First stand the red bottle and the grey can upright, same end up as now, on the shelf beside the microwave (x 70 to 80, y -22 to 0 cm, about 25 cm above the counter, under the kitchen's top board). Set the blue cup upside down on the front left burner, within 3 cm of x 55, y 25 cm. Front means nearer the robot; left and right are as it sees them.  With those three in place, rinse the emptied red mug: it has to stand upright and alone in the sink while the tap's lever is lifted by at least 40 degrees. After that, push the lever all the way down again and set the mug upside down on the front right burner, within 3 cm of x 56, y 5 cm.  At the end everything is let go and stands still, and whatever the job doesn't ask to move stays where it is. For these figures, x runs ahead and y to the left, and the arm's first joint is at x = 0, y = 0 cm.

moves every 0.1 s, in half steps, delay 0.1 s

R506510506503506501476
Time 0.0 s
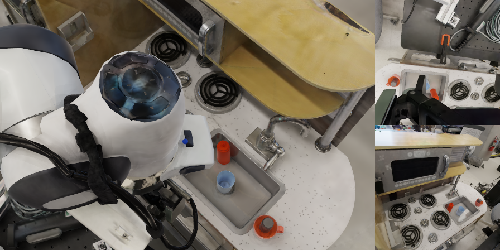C565 R479671302487599501418489555088e380577255

R512518515506514504476
R525536527510526509479
R535548539513536512489
R544562548516544516500
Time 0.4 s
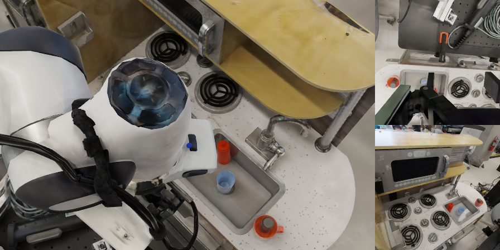C565 R480675305485599506423484562064e384576257

R553566554517548517500
R559568558517550517500
R563566558517552517500
R566566560515552518500
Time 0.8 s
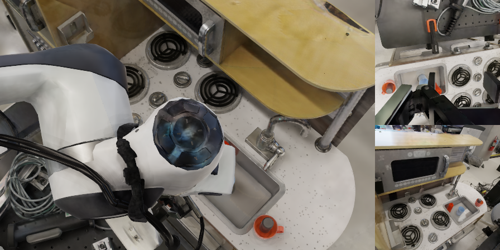C565 R486685312480596520441472576064e394573264

R567566557515552518500
R569566556513552519500
R569568556514552521500
R557550541507536514500
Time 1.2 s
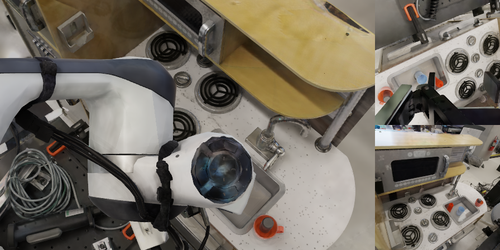C565 R492695321477591534466459585064e407573273

R556552540508536516500
R558554545508538516500
R551542537507532514500
R554552538506532517500
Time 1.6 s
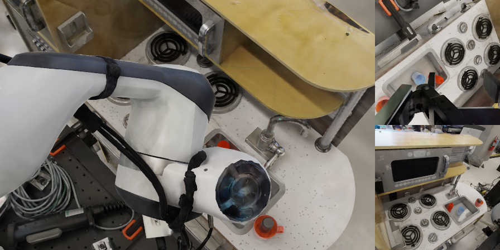C565 R497702326476587543484453587064e417574282

R558558543505536520500
R550548540504530518500
R551554543504530522500
R552558552505532526500
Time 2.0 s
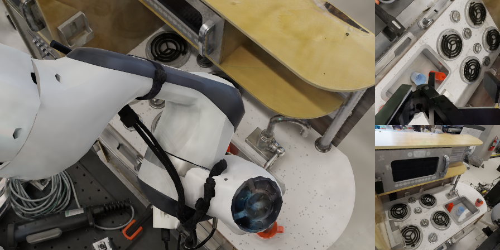C565 R502710331477584549502450587064e426578291

R546548545506528523500
R550556546505528526500
R553562547506530530500
R548550540507526525500
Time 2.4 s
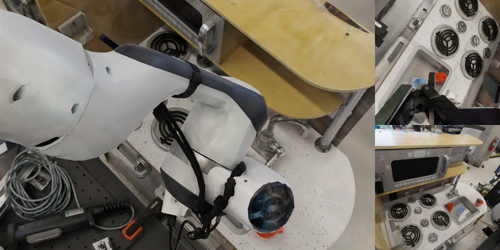C565 R507718338474580554520450584064e435584299

R551556543506528530500
R555562547506530534500
R549550542506526530500
R551560543507526532500
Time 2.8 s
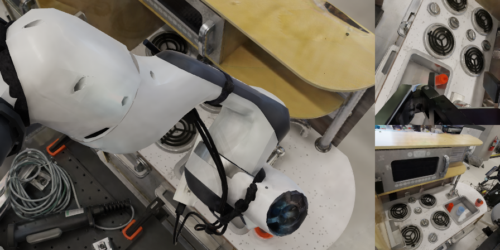C565 R512726343471575559537452580064e444593305

R550566546506530534500
R544552540506526530500
R544560542507526532500
R545566544508530533500
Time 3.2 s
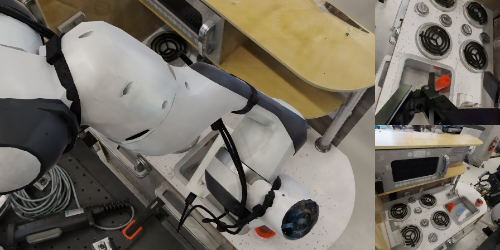C565 R516735348468570563553458573064e453602308

R540552537506524530500
R539562537507526532500
R539568539508530535500
R536554536506526530500
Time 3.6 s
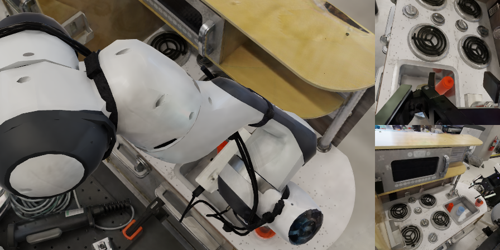C565 R519744353467565569568466565064e460612310

R533564535507526532500
R532570537508530533500
R531556534508526529500
R528564532509526531500
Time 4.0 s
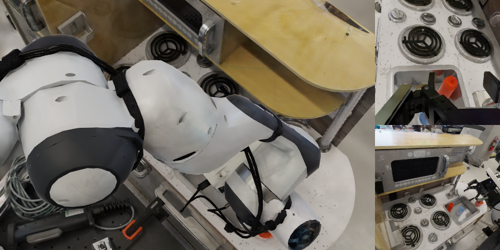C565 R521754357467559574580475555064e465623310

R528566531509528533500
R527558529508526529500
R526554525507524527500
R523546524507520525500
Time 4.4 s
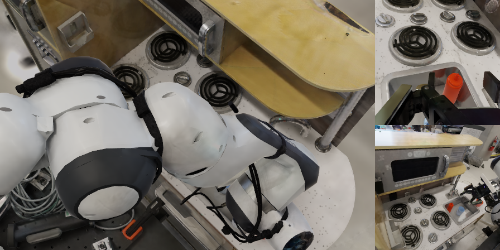C565 R522764359469554578588486545064e470633309

R523538522508518523500
R522530520507516519500
R521522518507514514500
R521516516507512513500
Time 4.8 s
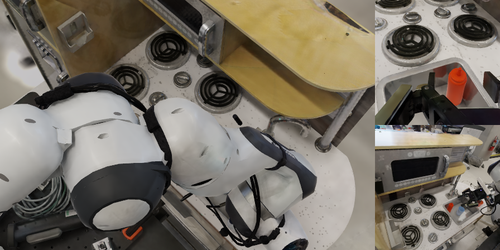C565 R523771361470551581592493539064e472640308

R520512514507512513500
R520512514507512513500
R517512513507512513500
R517512513507512513500
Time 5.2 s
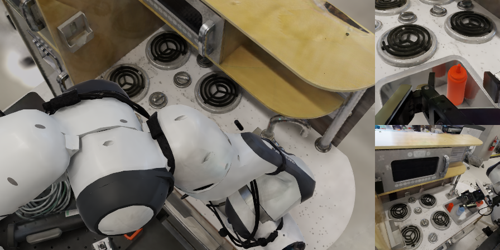C565 R523773362471549582593497536064e472643308

R517506511508508510500
R516500509506506506500
R516496509506506504500
R516492509506506504500
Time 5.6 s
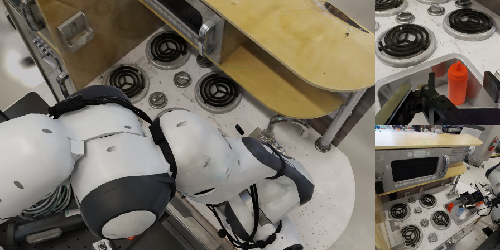C565 R523775363471548583594498534064e473646307

R516492509506506504500
R515492507506504504500
R512494504503504503500
R509498501
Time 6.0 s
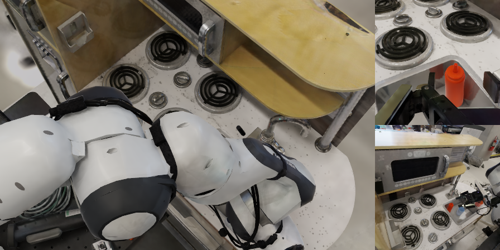C565 R525774363472546584595499532064e473646307

hold
hold
hold
hold
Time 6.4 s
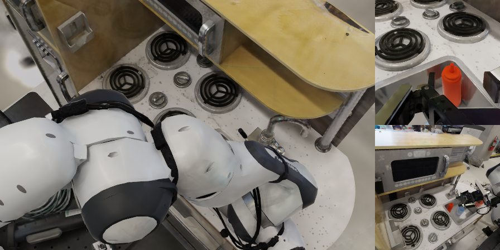C565 R525774363472546584595499532064e473647306

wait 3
R494508508
R493516515
R489524523
R488532527
R488536527
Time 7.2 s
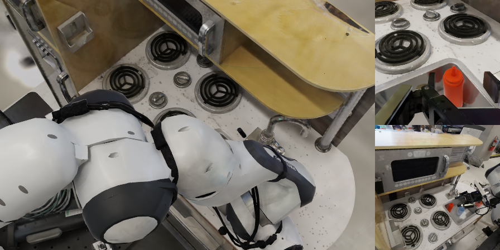C565 R524775366472544585595500532064e473648306

R491540529
R494538525
R495536523
R498532520
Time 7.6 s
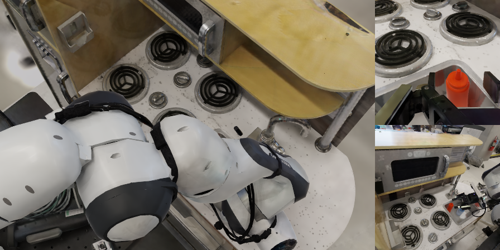C565 R522779370471544585595500532064e473651308

R500524513
R501522510
R500522511
R500524513
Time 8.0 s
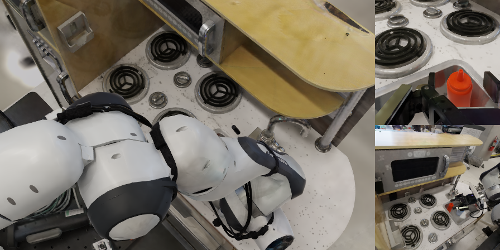C565 R521781372471544585595500532064e473654308

R497526516
R498522511
R501518508
R501514504
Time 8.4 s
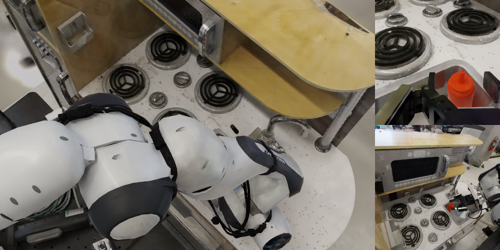C565 R521783373471544585595500532064e473655309

R504512501
R504512501
R503512501
R501510502
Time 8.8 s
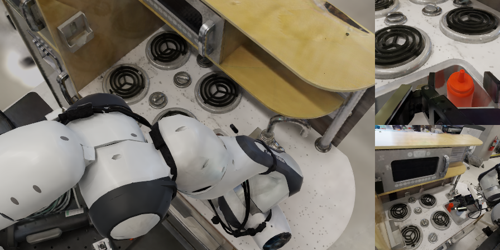C565 R521784373472545585595500532064e472655309

R499506503
hold
hold
hold
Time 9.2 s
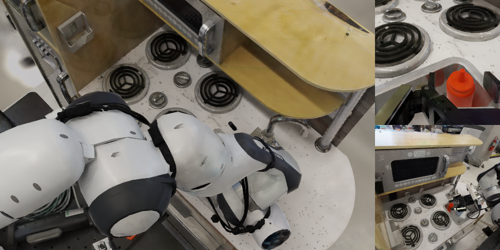C565 R521785374472546584595499532064e472655310

hold
hold
hold
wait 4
R500498500503500501460
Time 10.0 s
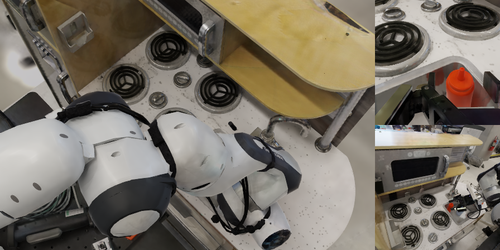C565 R521785373472546584595499532064e472655310

R500498500503500501460
R500498500503500501460
R497498499501500502460
R497500499501498502460
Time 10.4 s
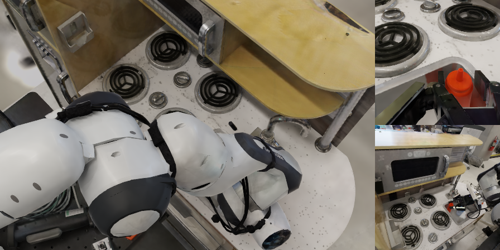C565 R522785374473546584595499531034e472655310

R497500499501498502466
R497500499500498500468
R497500499500498500468
R499500498500498500468
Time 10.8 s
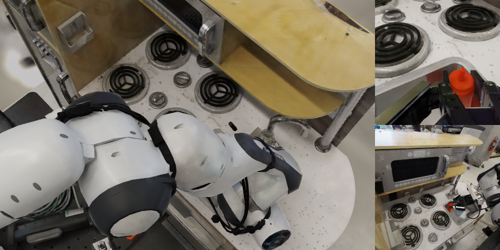C565 R521784374472546584595499532032e472653310

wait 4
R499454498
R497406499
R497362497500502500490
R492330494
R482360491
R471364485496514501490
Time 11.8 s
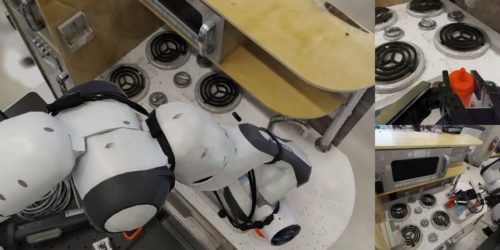C565 R525767375473545585595498531032e471643309

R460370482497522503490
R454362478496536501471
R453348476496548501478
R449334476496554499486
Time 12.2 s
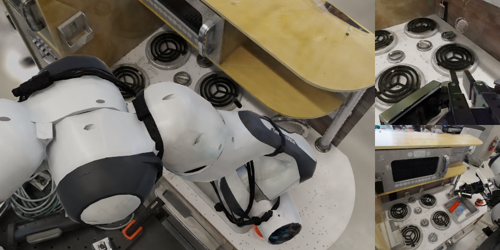C565 R525750373483543588598500519006e467625307

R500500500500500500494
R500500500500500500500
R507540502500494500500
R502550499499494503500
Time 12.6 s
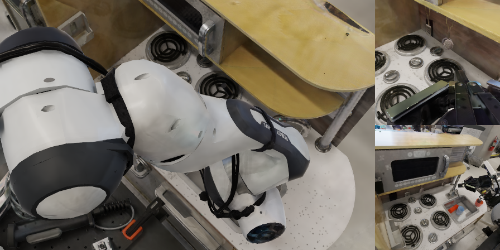C565 R526740373490543590599499511000e463614306

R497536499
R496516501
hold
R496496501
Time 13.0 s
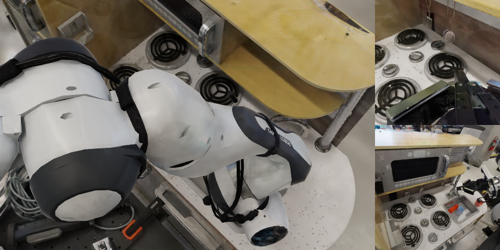C565 R526745372489543590599500512000e465619306

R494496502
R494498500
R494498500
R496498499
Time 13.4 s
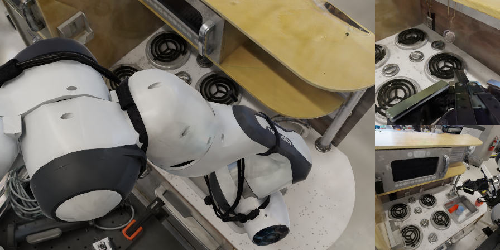C565 R526745373488543589599499513000e465619306

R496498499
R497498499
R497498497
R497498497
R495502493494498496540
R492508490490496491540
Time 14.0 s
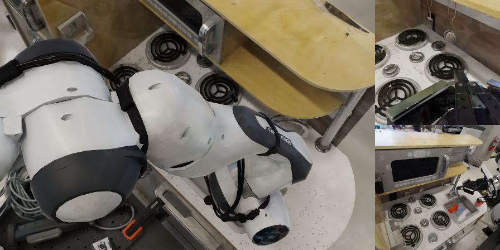C565 R526745373488543589599500514003e465619306

R490516484482492479540
R488524479475488471538
R486530477468482463530
R483534476464480458521
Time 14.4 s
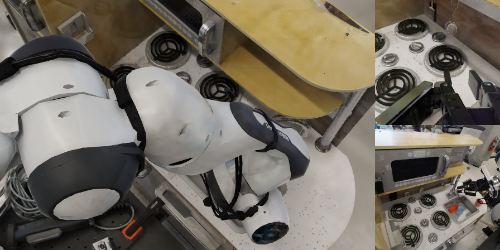C565 R525749370489552585598492518037e464617308

R482536472461478456513
R481538471461476456500
R484538467461474456500
R486540467459474457500
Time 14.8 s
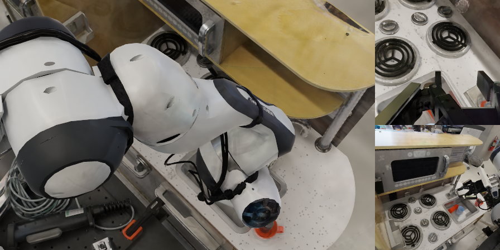C565 R523755367493568573593477530050e460615313

R490542465459472457500
R491542467460472459500
R494544470461470461500
R498548471459470461500
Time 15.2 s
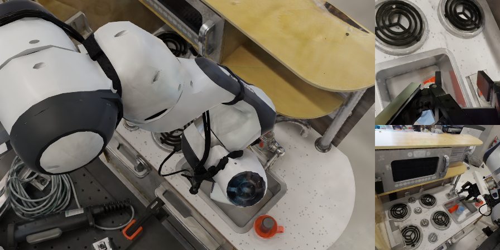C565 R522761364499581559583468546050e456614319

R503554471459470461500
R505558473460472465500
R505550477467476473500
R510546481473480478500
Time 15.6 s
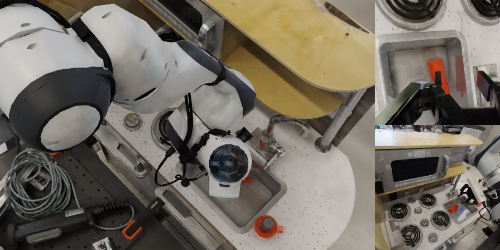C565 R520767361505590544571466561050e453616324

R517540483476482479500
R523536486478484480500
R524534489481484481500
R521528493484486484500
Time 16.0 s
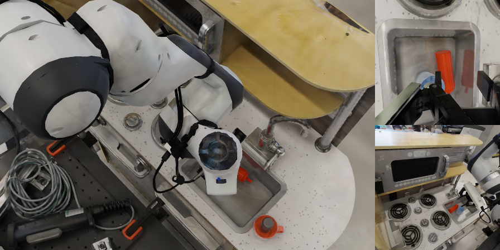C565 R520771359509593536565468569050e452619328

R521528493484486484500
R521528493484486484500
R521528493484486484500
R520524495486488486500
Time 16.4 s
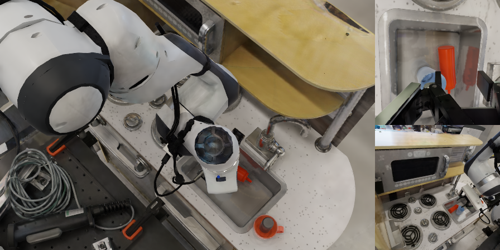C565 R521774358511594531561469573050e451622330

R518518496490492489500
R518514496492494490500
R518510496493494492500
R518508496493494492500
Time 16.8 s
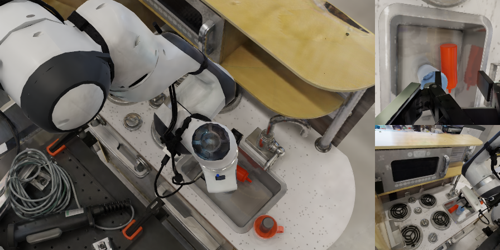C565 R521775358512595530559469574050e451623332

R516508497494494494500
R513510500495496493500
R506508500496496495500
R504506501
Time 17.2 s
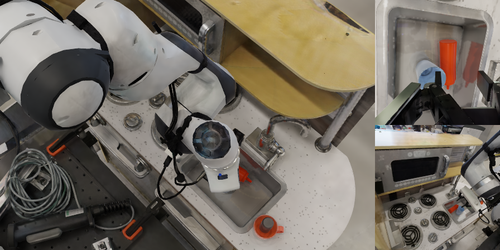C565 R523776358514595527556470577050e450624333

hold
hold
hold
R500496500
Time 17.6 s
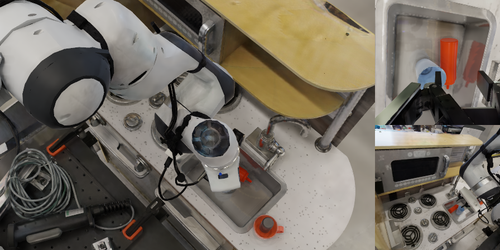C565 R523776358515595527556470577050e450626334

R498496501
R496498501
R496498501
R496498501
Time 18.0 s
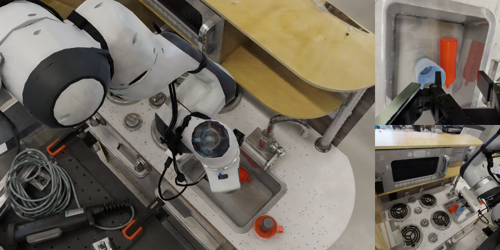C565 R523776358515595527556469577050e450625334

R496498501
R496498501
R496498501
R496498501
R496498501
R498496501
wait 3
R490510508497502497500
R482522515493504492500
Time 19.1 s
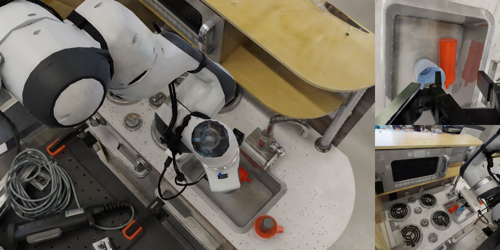C565 R523776358515595527556469577050e450626334

R474540524487504488500
R474552528484504484500
R485552522485502486500
R498556518488502489500
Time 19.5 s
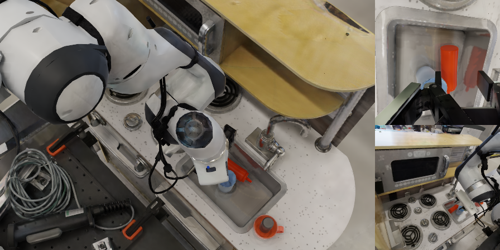C565 R518779362520595523556470577050e448628336

R512556511490500491500
R522552507494502494500
R525542504495502493500
R523538505496502495500
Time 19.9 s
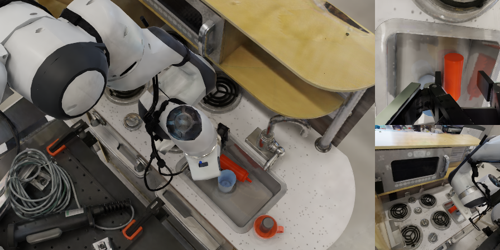C565 R517785363522596520555471578050e447633339

R523534505496502495500
R521534505
R520534503
R520536503
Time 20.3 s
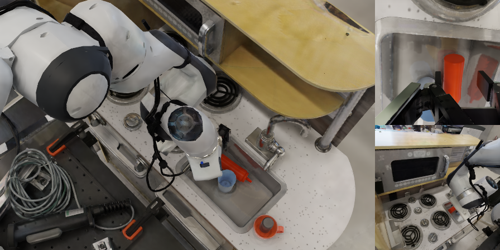C565 R518787364522595520555471578050e447637340

R520534502
R517528500
R517522500
R516518498
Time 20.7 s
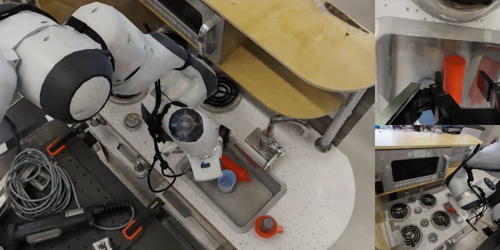C565 R518789364522595520555471579050e448639340

R516516498
R515516499
R512516498
R510512499
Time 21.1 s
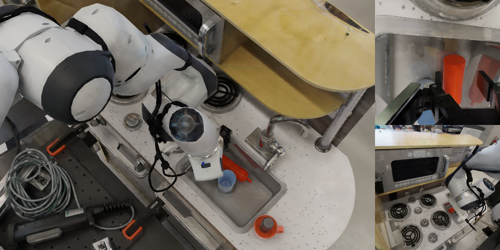C565 R520791364523595519556471578050e448640341

R506508498
hold
hold
R499496503
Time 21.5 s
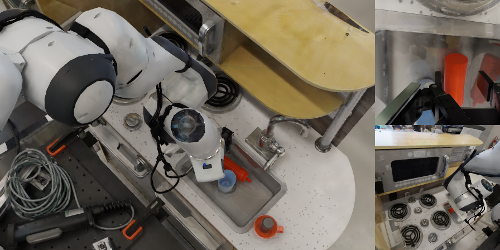C565 R521792364524595518556471578050e448642341

R498494501
R496496501
R496496499
R496496499
R496496499
R497496499
R497496497
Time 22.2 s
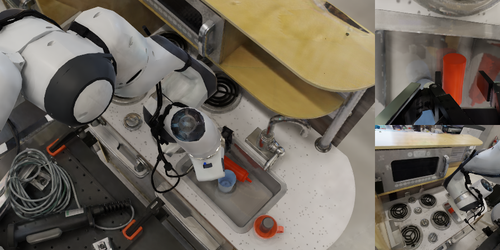C565 R521792364524595518555471578050e448642341

R497498497
R497498497
R495498498
R495498498
R496498499
R497496499
R498496501
R498496501
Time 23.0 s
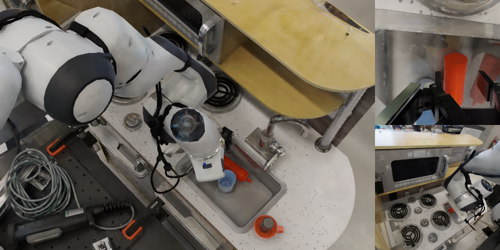C565 R521792364524595518555471578050e448642341

hold
hold
hold
hold
